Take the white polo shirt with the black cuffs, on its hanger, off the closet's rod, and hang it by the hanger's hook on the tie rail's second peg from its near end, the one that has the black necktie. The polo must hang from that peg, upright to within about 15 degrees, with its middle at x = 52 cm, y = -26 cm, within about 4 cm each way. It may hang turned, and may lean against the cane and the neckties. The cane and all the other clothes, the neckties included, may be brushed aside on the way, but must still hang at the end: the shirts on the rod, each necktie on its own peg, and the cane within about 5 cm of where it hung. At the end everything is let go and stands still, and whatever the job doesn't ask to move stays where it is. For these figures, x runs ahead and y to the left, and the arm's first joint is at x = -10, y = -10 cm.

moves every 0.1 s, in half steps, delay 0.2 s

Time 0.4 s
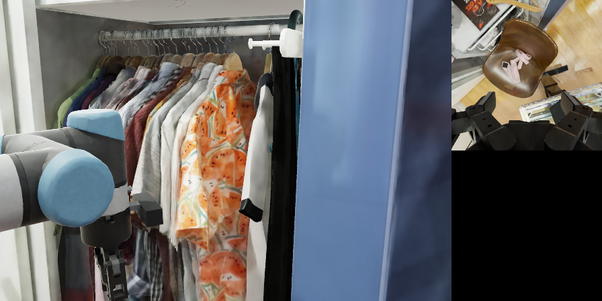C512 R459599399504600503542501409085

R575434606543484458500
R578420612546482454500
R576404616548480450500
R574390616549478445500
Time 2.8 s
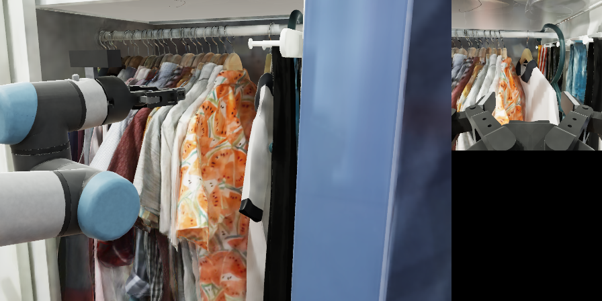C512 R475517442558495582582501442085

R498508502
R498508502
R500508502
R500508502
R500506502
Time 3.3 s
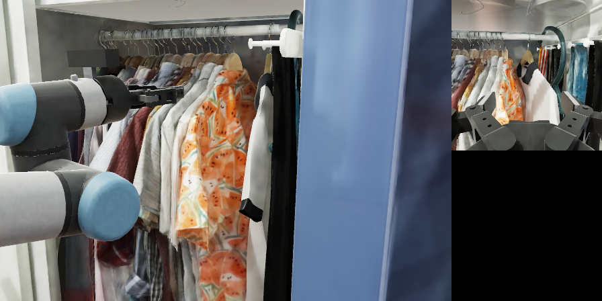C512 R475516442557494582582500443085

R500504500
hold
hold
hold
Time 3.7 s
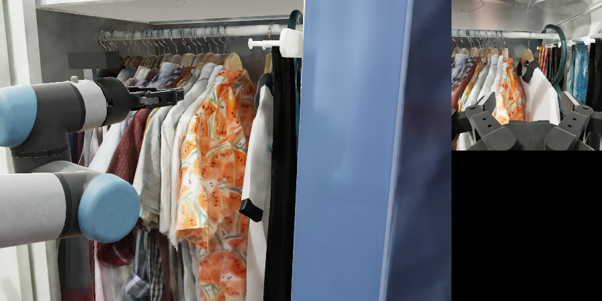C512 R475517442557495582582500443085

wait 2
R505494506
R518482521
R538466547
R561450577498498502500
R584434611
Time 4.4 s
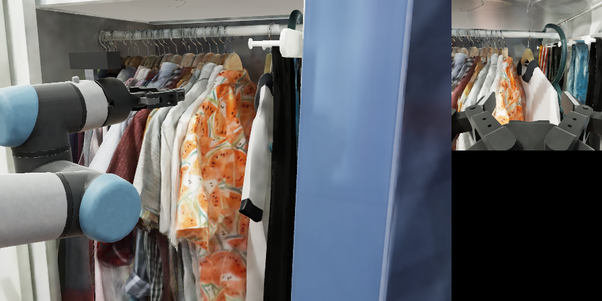C512 R476517443557495582582500443085

R607426639496498502500
R623424666496498504500
R635430685494498505500
R640440697494498505500
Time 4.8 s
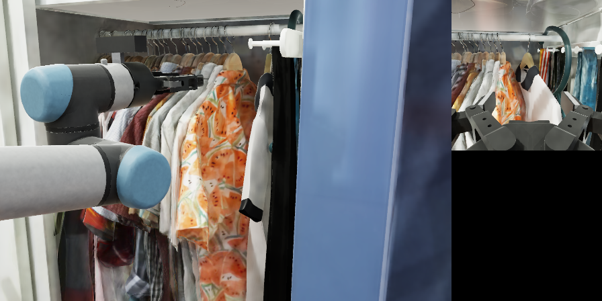C512 R485510454557497582582500443085

R640454703494498505500
R634470701494498503500
R625486694494498503500
R612500679494498503500
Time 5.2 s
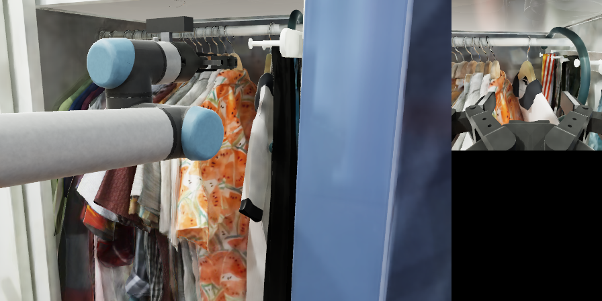C512 R501503477556500583583500444085

R596510656
R575516628
R554516594
R533512561
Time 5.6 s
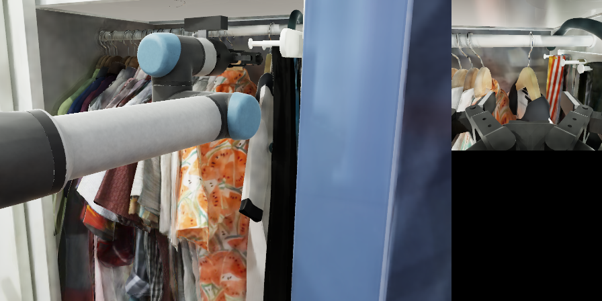C512 R515502498556503583583500444085

R519506536
R510502519
R505500510
R503500506
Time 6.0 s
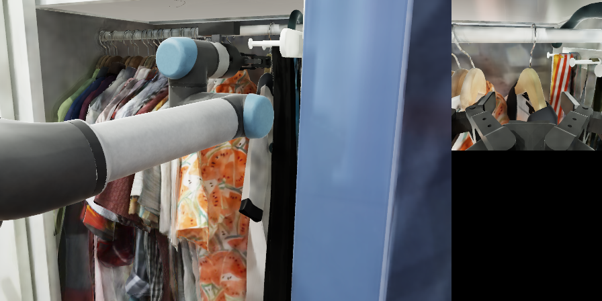C512 R520504507555503583583500445085

R500500504
hold
hold
hold
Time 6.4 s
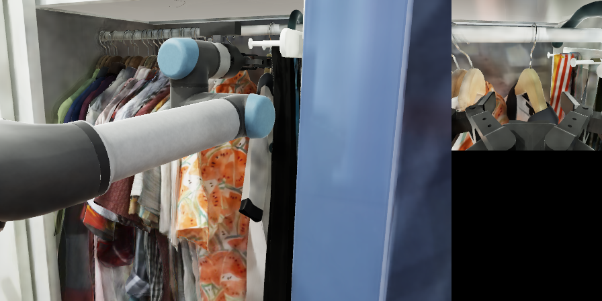C512 R521504508555503583583500445085

hold
hold
R507500509500500500472
R514500519500500500472
R521500528500500502472
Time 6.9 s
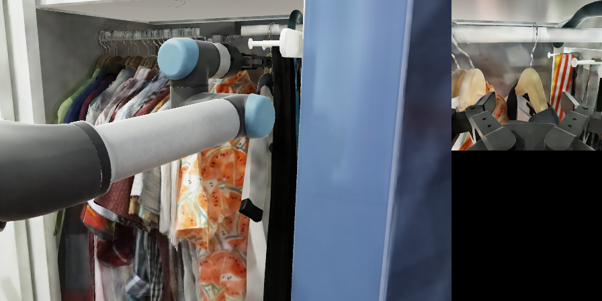C512 R521504508555503583583500445085

R525502534
R527502538500500502483
R527502538
R527502536
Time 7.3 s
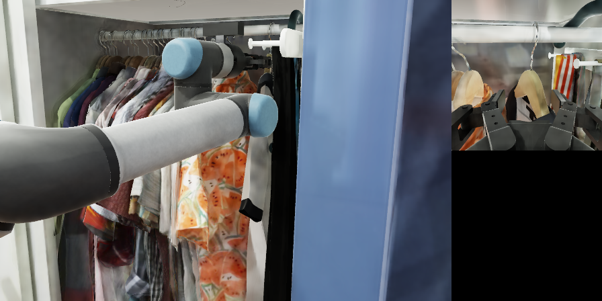C512 R523504511555503583583500445059

R520502526
R516502521500502500495
R512502517500502500495
R509502511500500500488
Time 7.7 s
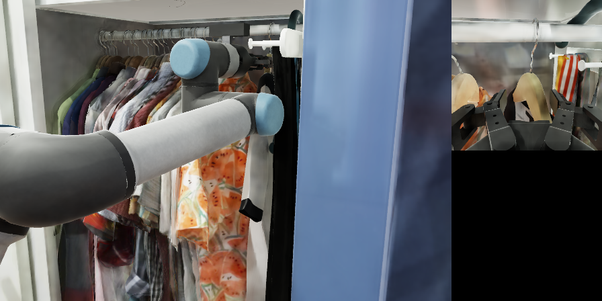C512 R526504515555503583583500445057

R505502508500500500488
R505502506500500500485
R502502504498500500486
R502500502498500500485
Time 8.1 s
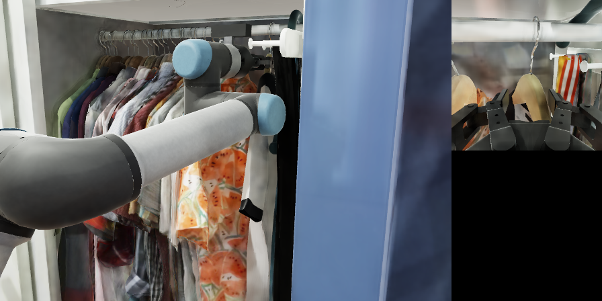C512 R527504517556503583583500444050

R502500502498500500487
R500500500500500500460
R500500500500500500462
R500500500500500500467
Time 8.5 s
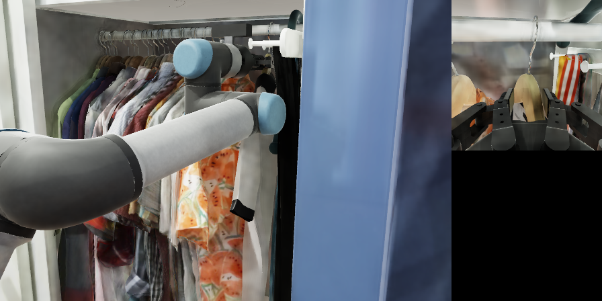C512 R527504517556504583583500444036

R500500500500500500468
R500502500500500500479
R500502500500500500485
R500500500500500500487
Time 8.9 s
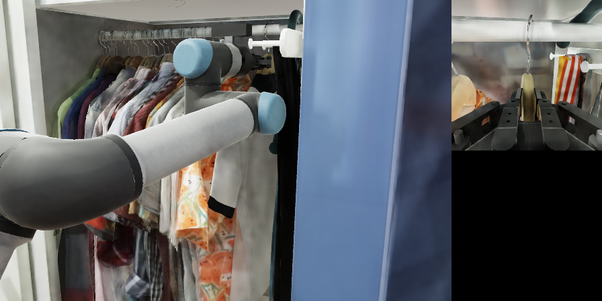C512 R527504517556504583583500444014

R500500500500500500488
R500490498500500500488
R498478496
R498466496
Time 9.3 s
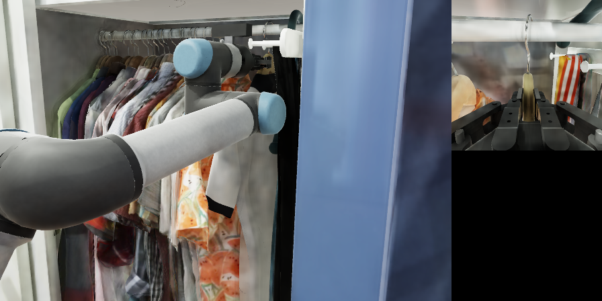C512 R527504517556504583583500444013

R497466494
R493462489
R488462483
R484460477
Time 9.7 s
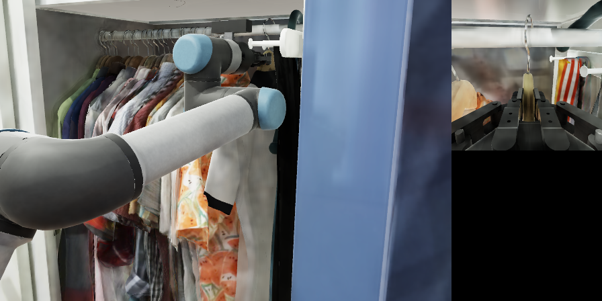C512 R527502517556504583583500444012

R486464477
R488468481
R491478485
R495482488
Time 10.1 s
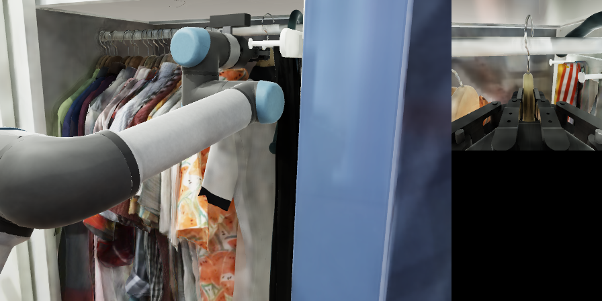C512 R526499516556504583583500444012

R497486490
R497488492
R497490492
R499492494
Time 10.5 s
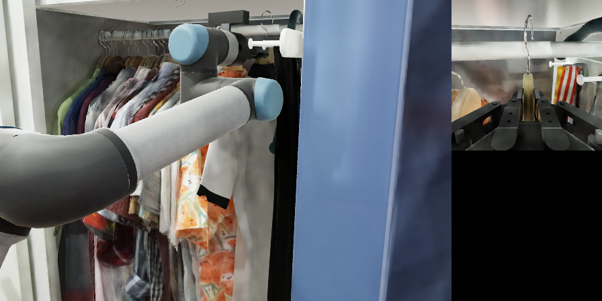C512 R525498515556504583583500444012

R500496496
hold
hold
hold
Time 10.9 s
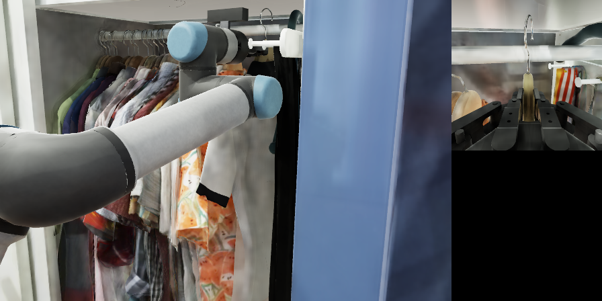C512 R525496514556504583583500444012

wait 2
R500498500
R498496496
R495494492
R493494489
R489496485
R488496483
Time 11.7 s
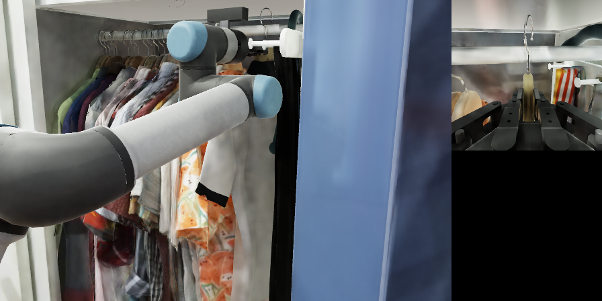C512 R525496513556504583583500444012

R486498479
R484498477
R479500472
R477502466
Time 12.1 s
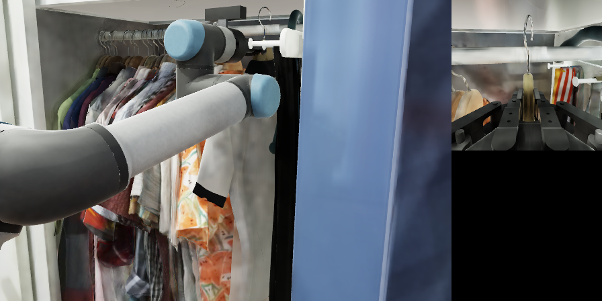C512 R524496512556504583583500444012

R475504462
R472506460
R472508458
R472508458
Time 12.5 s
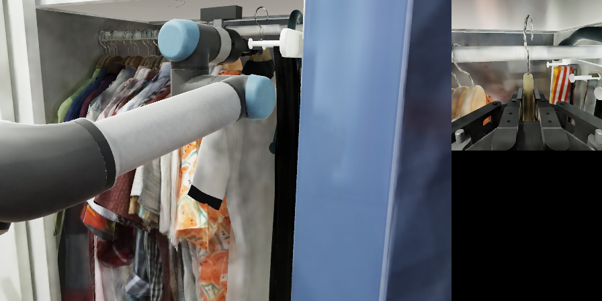C512 R521496508556504583583500444012

R472508458
R472508458
R477506466
R479508466
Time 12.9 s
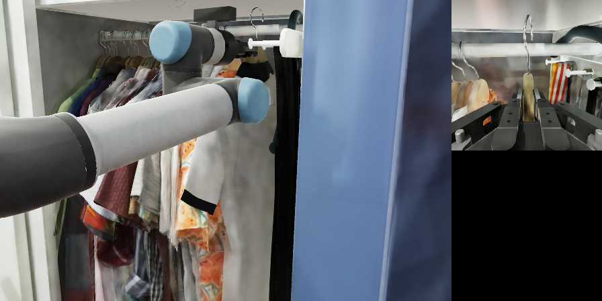C512 R518497503556504583583500444012

R481510464502498502490
R481512462
R480512460
R480514458502498502490
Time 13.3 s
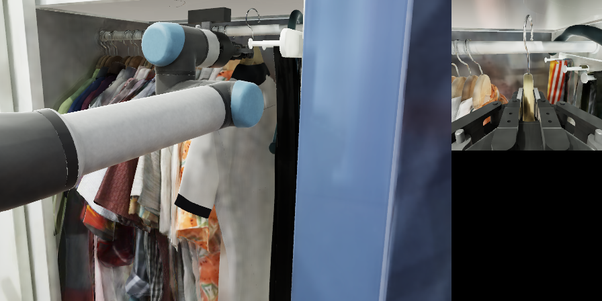C512 R515498499556504583583500444012

R482514455502498502490
R482514455502496504490
R485512463
R485512463
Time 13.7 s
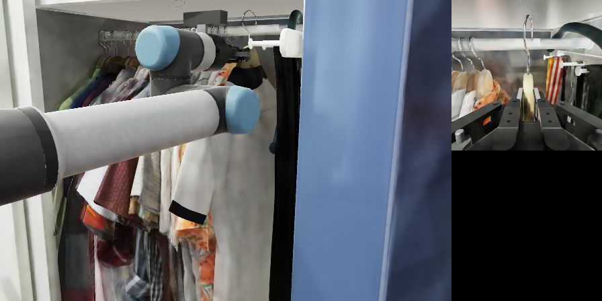C512 R513500494555504584584501445012

R485512463
R485512461502498502490
R482514457
R482514457502496502490
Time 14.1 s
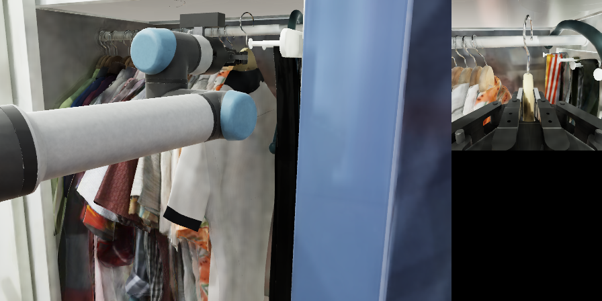C512 R511502489554504584584502446012

R482514455
R482514455502496504490
R485512463
R487510463
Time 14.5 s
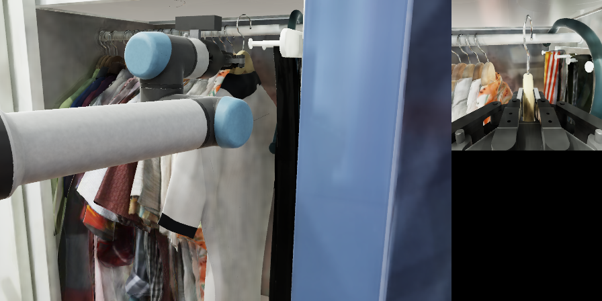C512 R509503484553503585585503447012

R487510463502496502490
R486508459
R486508457500496502490
R486510455
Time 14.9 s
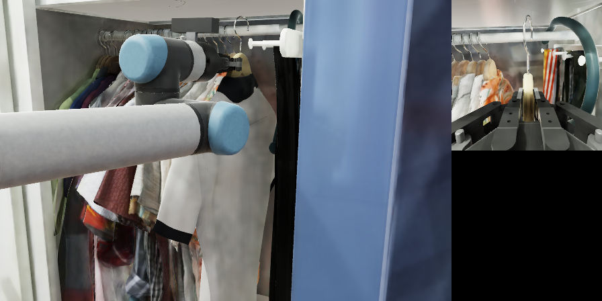C512 R508505479552503586585504448012

R486510453500496502490
R484510453502496504490
R487508461
R489506461502496502490
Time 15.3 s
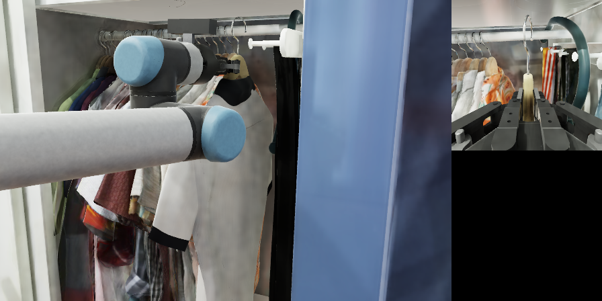C512 R506506474550504586586505450012

R489506461
R488506459500494502490
R488506455
R488506455500494502490
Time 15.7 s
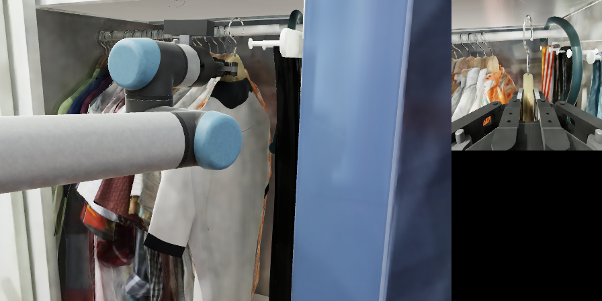C512 R504507469549503587587506451012

R488506453500494502490
R488506453
R491506461
R493504460502496502490
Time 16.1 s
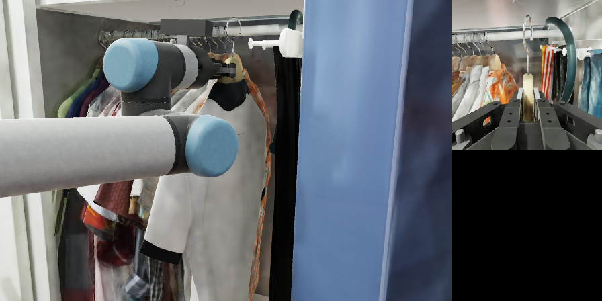C512 R503507464547504588588506453012

R495504460502494502490
R496504458502494502490
R498504454500494502490
R498506452500494502490
